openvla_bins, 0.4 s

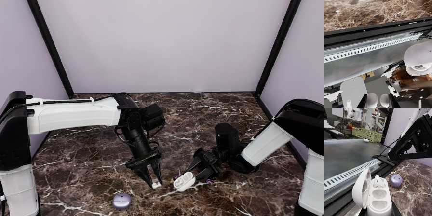R 81 218 568, -84 39 -39, -54 -70 47, 24. L -18 215 520, 41 91 -4, 91 -41 -8, 26. Camera 651, -1 -77 -64

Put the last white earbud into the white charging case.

128 128 128 128 128 128 0 158 114 139 87 102 120 61
